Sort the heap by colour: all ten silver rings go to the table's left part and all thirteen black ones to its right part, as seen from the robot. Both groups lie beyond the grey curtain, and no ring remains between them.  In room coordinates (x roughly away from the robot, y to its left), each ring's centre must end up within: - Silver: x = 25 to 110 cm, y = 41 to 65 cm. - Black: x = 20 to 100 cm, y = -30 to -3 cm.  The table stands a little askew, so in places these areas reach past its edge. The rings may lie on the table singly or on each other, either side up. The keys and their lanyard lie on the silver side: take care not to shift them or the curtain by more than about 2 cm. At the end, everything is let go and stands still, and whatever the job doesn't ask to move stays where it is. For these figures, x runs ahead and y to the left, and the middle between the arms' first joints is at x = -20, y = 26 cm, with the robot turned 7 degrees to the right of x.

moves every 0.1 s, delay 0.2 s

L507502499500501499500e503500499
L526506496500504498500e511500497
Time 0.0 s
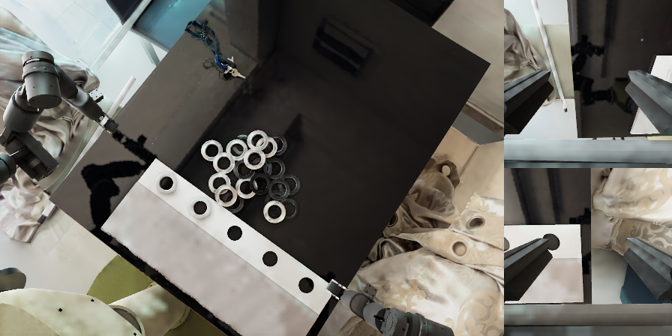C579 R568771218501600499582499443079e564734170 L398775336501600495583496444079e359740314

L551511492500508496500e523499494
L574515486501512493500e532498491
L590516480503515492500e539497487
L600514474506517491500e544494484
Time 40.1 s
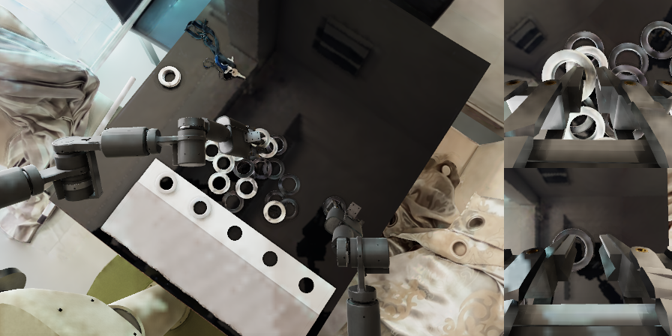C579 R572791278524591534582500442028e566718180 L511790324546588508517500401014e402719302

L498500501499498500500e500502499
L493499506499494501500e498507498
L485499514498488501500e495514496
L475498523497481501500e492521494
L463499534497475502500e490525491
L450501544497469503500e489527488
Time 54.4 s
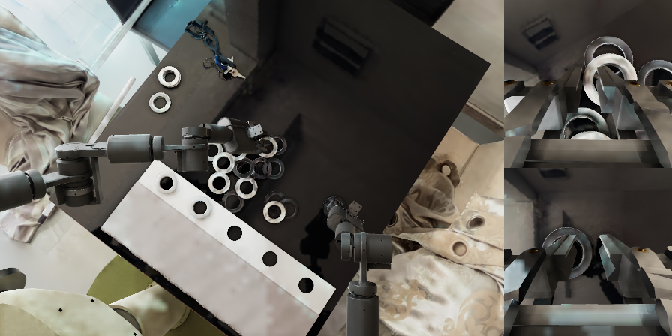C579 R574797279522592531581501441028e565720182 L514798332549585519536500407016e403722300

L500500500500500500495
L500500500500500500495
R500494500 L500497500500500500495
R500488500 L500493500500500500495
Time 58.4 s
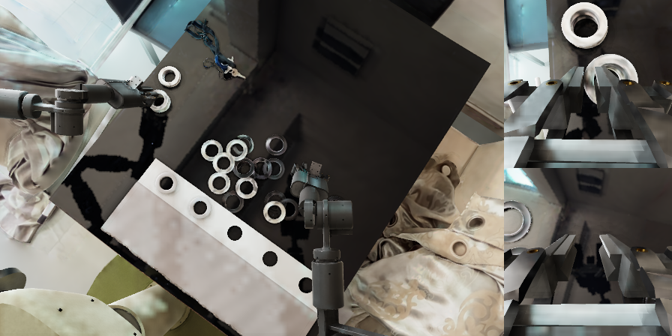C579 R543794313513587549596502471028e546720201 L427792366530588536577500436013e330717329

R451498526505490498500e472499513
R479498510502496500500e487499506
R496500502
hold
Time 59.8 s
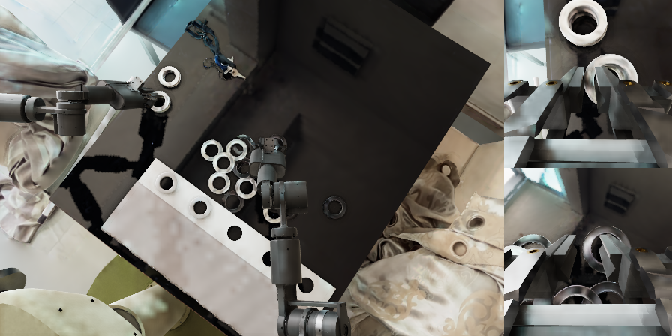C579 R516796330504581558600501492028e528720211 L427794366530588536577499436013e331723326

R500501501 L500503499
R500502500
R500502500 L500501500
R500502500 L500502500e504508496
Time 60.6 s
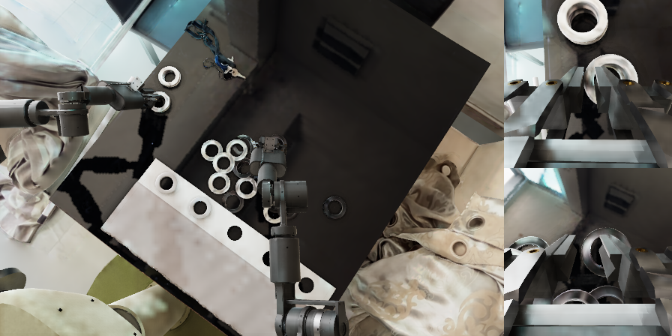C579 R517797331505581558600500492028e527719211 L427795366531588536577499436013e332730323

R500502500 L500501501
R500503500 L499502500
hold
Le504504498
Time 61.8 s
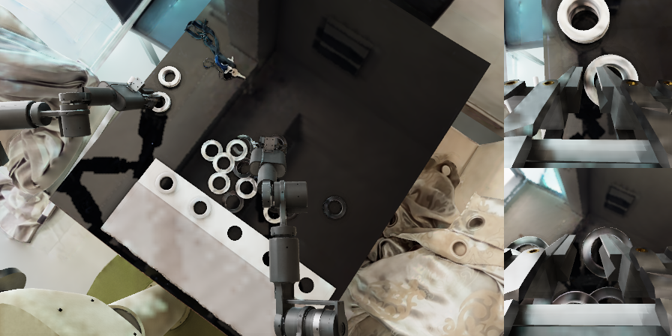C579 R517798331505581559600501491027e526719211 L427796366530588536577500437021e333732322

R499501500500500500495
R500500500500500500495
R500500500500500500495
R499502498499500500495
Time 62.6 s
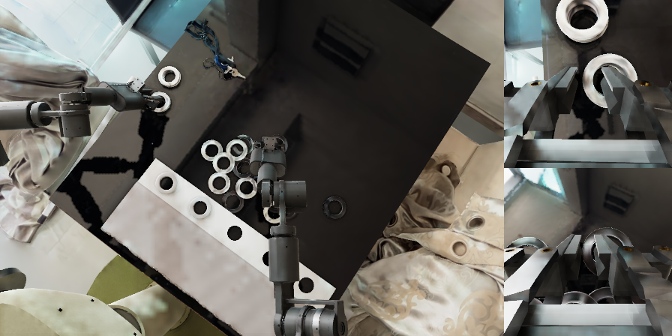C579 R517798331505581558600500491015e526719212 L427796366530588536577500437029e333732322

hold
hold
R500497500 L501494500
R500494500 L500488500
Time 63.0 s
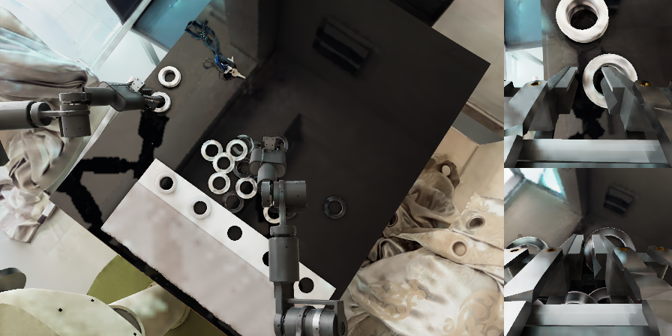C579 R517798331505581558600500491010e526719211 L427796366530588536577500437029e333732322

R500492500 L500486500
R500492500 L500486500
R501492500 L500486500
R500493500 L500486500
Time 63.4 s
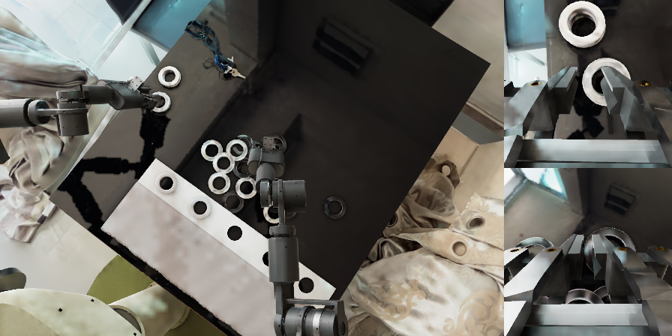C579 R515796331504581558600501491010e526719212 L427792366530588536577500436029e334730323

R500494500 L500489500
R501497500 L500495500
hold
hold
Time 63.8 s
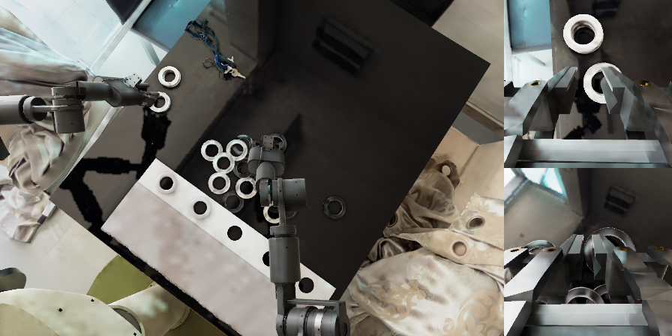C579 R515793331504581558600501491010e527718212 L427787366530588536577500437029e334728324

hold
R513500497500502500500e508502496
R547503487501508500500e526507485
R584505472501515500500e547512471
R606507455500518499500e557512459
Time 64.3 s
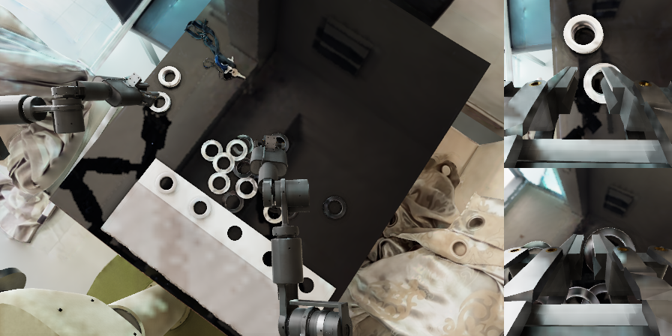C579 R520792330506581559599501488010e531719209 L427787366530588536577500437029e334728324

R604506446500518499500e557510452
R585504447500515499500e547506455
R553502463500509499500e529502469
R521501484500503499500e511501487
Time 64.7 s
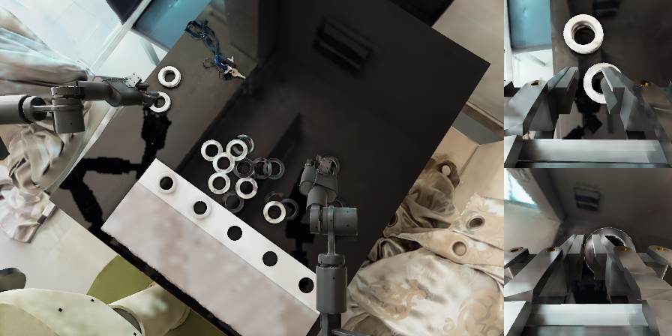C579 R561794313521580556593501464010e551723195 L427787366530588536577500437029e334728324

R503500497
hold
hold
hold
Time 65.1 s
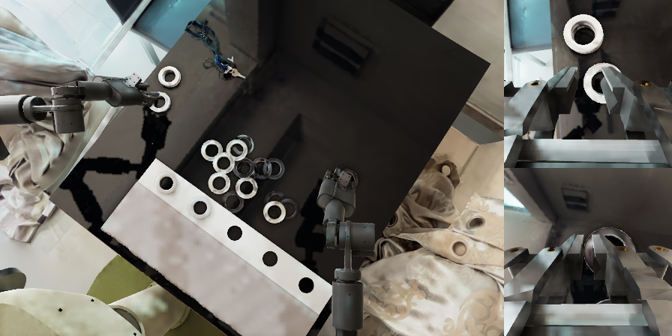C579 R570795306525580555591500459010e558723188 L427787366530588536577500437029e335729324

L511501495499503500500e508502499
L541505479498511499500e528509496
L575505458497520497500e551516491
L596502440497525496500e566516484
L599494432498526495500e570511480
L584489435499524495500e560505480
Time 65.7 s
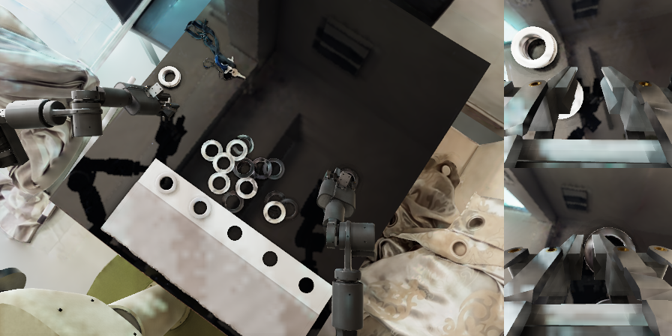C579 R570795306525580555591500459010e558723188 L448789354538589527563497422029e348732322

L553490456500516497500e538501486
L521495482500506499500e516500494
L504499497
hold
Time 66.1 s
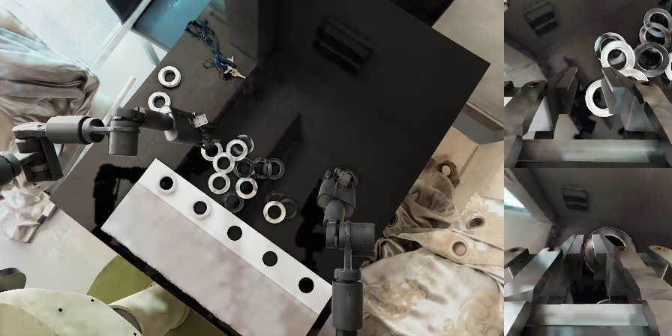C579 R570795306525580555591500459010e558723188 L477786333548587513538493408029e370735315

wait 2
L511503491500503499500e506503495
L538510465501512497500e524507482
L567514433501521495500e544508467
L582513409502527493500e555506455
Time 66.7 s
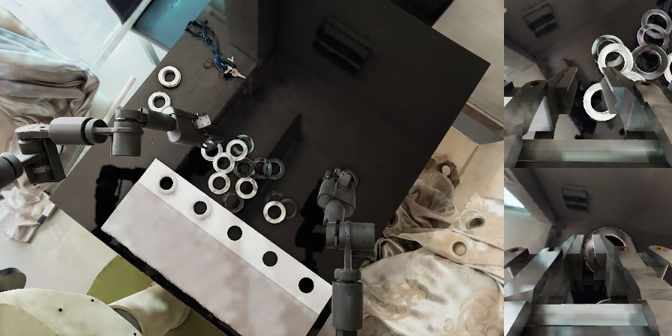C579 R570795306525580555591500459010e558723188 L479786332548587513536494407029e371735314

L582505401504528491500e555501450
L567498410504524492500e545496454
L541495440503515495500e529495469
L517496474501506497500e511498487
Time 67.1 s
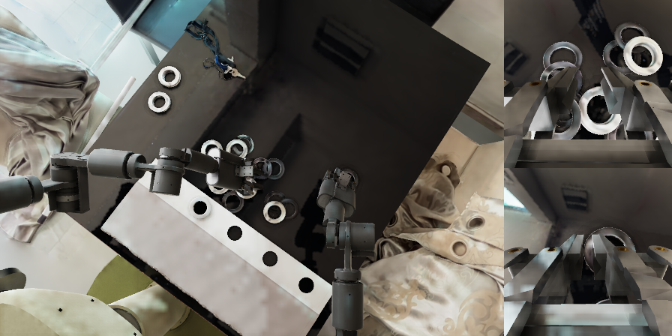C579 R570795306525580555591500459010e558723188 L514791294559581495495498400029e393737297

L503499495
hold
hold
hold
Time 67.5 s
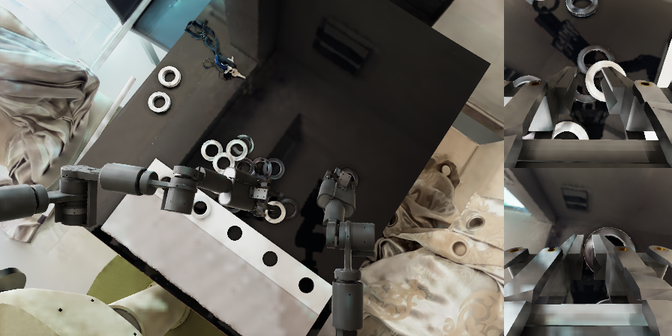C579 R570795306525580555591500459010e558723188 L521789283561578491485500401029e399736290

hold
R500501500 L502503500
R500502500 L503506500
L503506499
R500501500 L503505499
R500501500 L502504499
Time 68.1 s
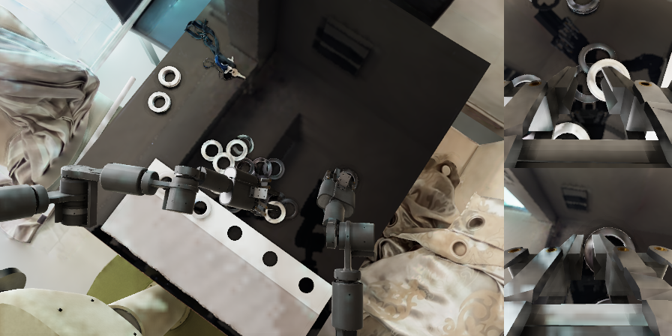C579 R570795306524580555591500459010e558723188 L522791284561579491485500401029e399736290

R500501500 L502504499
R500501500 L502504499
R500501500 L502503500
R500502500 L502503500
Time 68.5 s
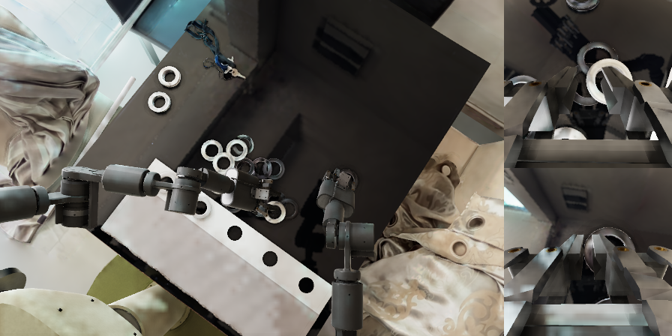C579 R570795306524580555591500459010e558724188 L523793284561579491486500401029e400736289

L502503499
L501502499
R500501500 L500502500e500497503
R500501500 L500502500e500497504
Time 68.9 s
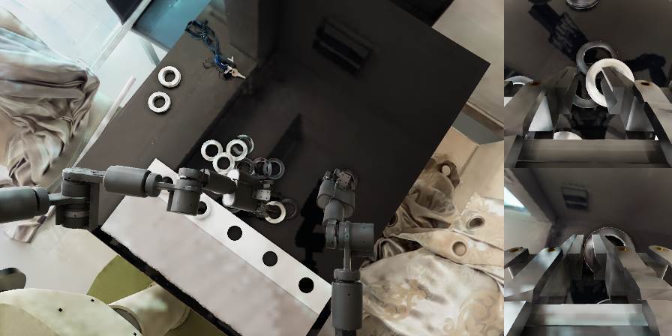C579 R570796306524580555591500459010e558724188 L523794283561579491485500401029e400736288

R500502500 L500502500
L500502500
L500503500
R500501500 L500503500
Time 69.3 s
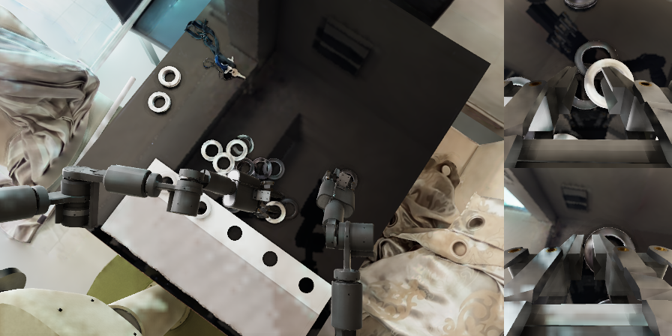C579 R570796306524580555591500459010e557724188 L524795283561578491485500401029e400735289

R500502500 L500502500
L500502500
R500501500 L500503500
R500501500 L500503500
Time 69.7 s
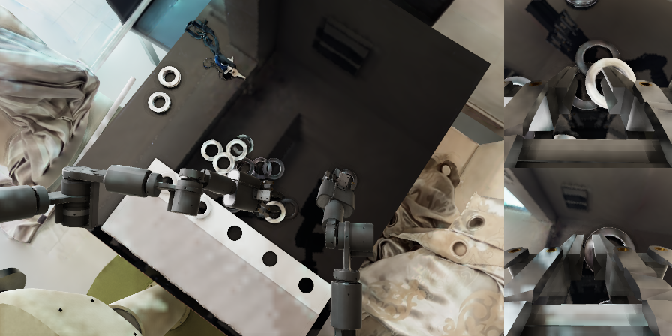C579 R570797306524580555591500459010e557724188 L524796283562578491485500401029e400735289

hold
hold
hold
hold
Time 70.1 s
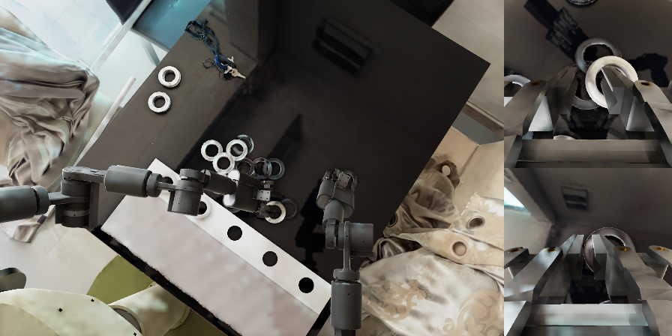C579 R570797306524580555591500459010e557724188 L524797283561578491486500401029e400736289

R500501500500500500520 L500500500500500500495
R501501500500500500520 L500500500500500500495
R500500500500500500516 L500500500500500500495
R500500500500500500505 L500500500500500500495
L500500500500500500495
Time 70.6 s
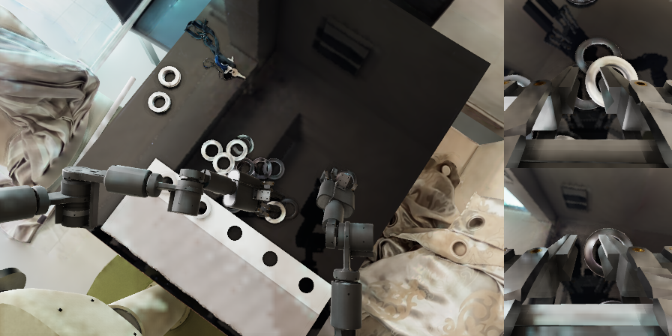C579 R570797306525580555591500459027e557724188 L524797283561578491486500401024e400736289

L500500500500500500495
L500500500500500500495
L500500500500500500495
L500499499500500500495
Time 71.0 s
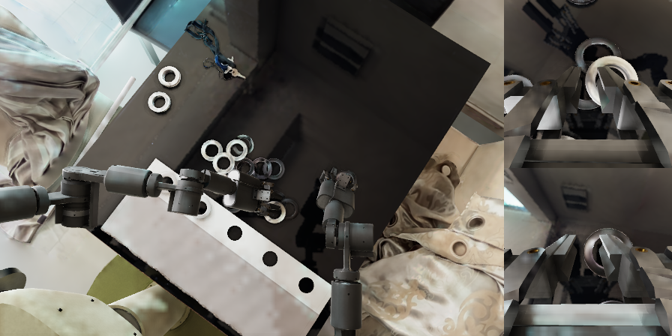C579 R570797306525580555591500459028e557724188 L524797283561578491485500401018e400736289

L500500500500500500495
L500500500500500500495
L500500500500500500495
R500496500 L500494500500500500495
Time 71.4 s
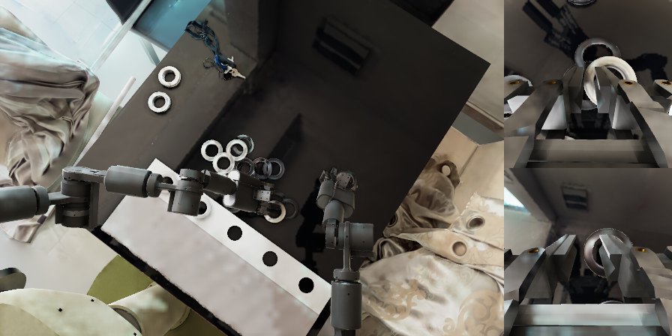C579 R570797306525580555591500459028e557724188 L524797283561578491485500401013e400736289

R500493500 L500488500500500500495
R500493500 L500486500500500500508
R500493500 L500486500
R500492500 L500486500
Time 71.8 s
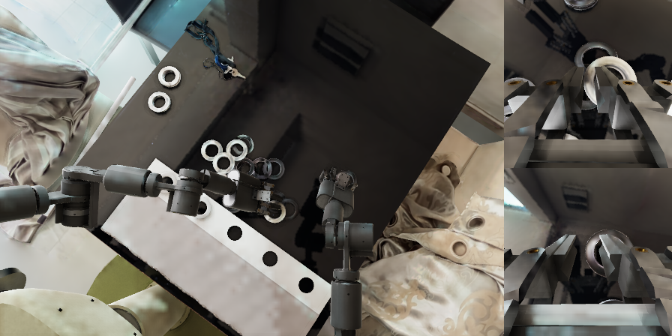C579 R570796306524580555591500459028e557724188 L524794283561578491485500401012e400735289

R500496500 L500492500
R500496500 L500492500
R500494500 L500488500
R500492500 L501485500
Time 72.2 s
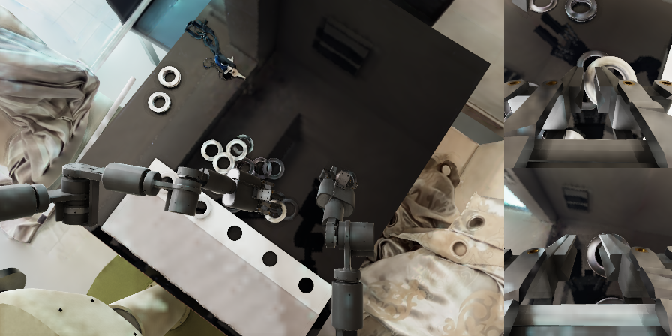C579 R569793306524580555591500460028e558723188 L524789283562578491485500401013e401734290

R500492499 L500485500
R500492499 L500485500
R500496500 L500492500
hold
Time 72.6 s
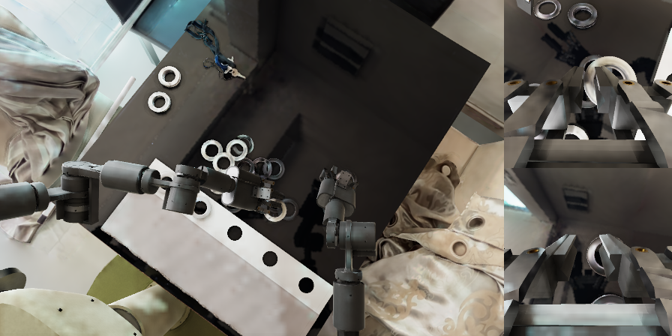C579 R569791306524580555592500460028e559722188 L523785283561579491485500401013e402732291

hold
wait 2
L495504511499498501500e496502504
L479512540498493502500e483508514
L457521577496487504500e465515527
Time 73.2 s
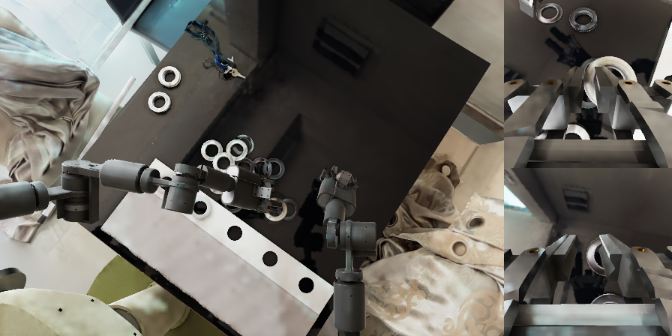C579 R569790306524580555592500460028e559721188 L524782283561578491485501401013e402731292

L435526607496483505500e450517536
L417521625498480504500e437515539
L403512629500478503500e430511537
L397500622502479503500e430504532
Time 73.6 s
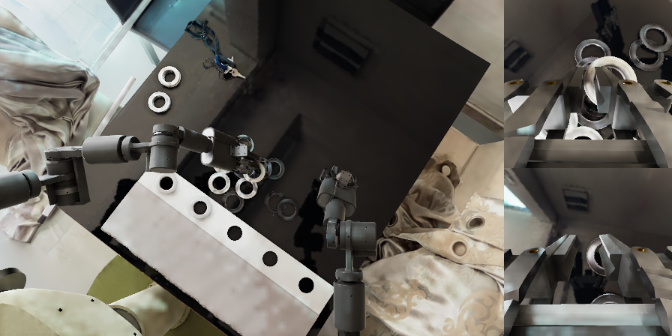C579 R569790306524580555592500460028e559721188 L502790319559581499506495400013e385736303

L402490605503482502500e437498525
L419485579504486501500e449496517
L450488545503492501500e469496510
L481496516501497501500e489498504
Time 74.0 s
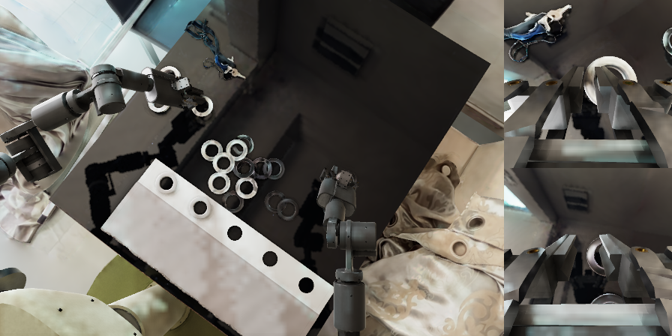C579 R569790306524580555592500460028e559721188 L461789366553583518534498406013e359738315

L497499503
hold
hold
hold
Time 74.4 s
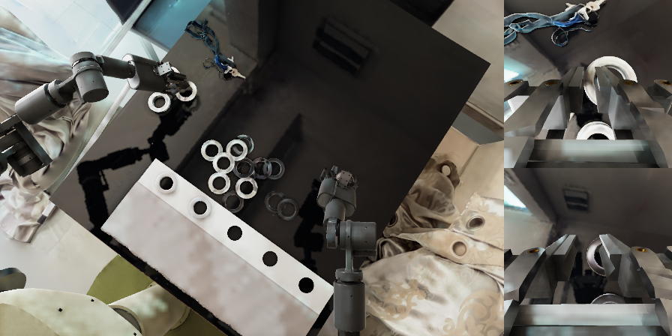C579 R569790306524580555592500460028e559721188 L452787373552583522539500408013e352738317

R490501494498498501500e501499500
R467505479492492503500e504498496
R442509459486485505500e507497493
R431511442483481505500e509497490
R438510438483481504500e508497490
R460506454488487503500e505498494
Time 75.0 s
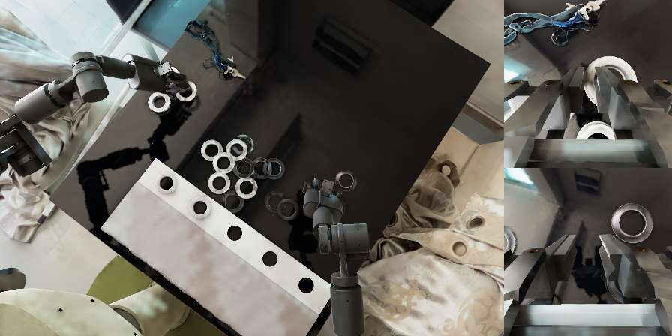C579 R556792297515587548596500471028e560721187 L452787373552583522539500408013e352738317

R485502480495495501500e502499497
R498501496
hold
hold
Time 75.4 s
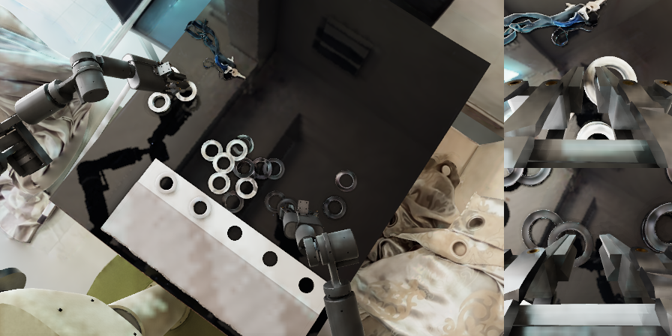C579 R538794278503594534599501490028e563720184 L452787373552583522539500408013e352738317

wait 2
R500501501 L500505500
R500502502 L500509500
R500503502 L500509500
R500503502 L500509500
R499502503 L500508500
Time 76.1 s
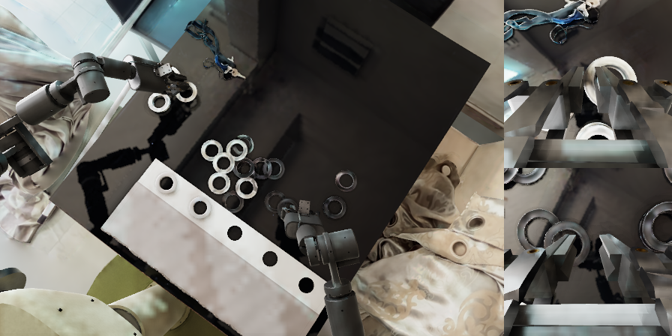C579 R539795278504594534599500489028e563720185 L452789373552583522539500408013e352738317

R500502502 L500507500
R500502502 L500506500
R500502502 L500506500
R500501502 L500505500
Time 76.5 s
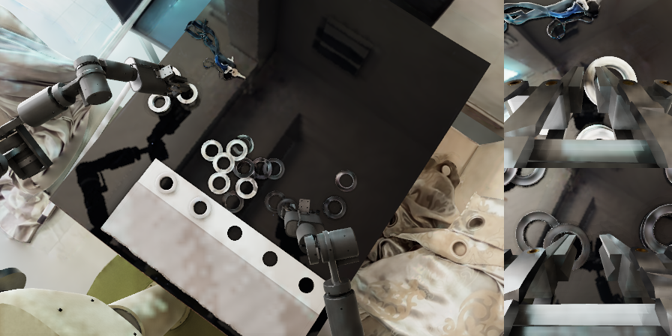C579 R539795279504594534599500489028e562720185 L452792373552583522539500408013e352739316

R500501501 L500505500
R499501501 L500504500
R499502501 L500504500
L500503500
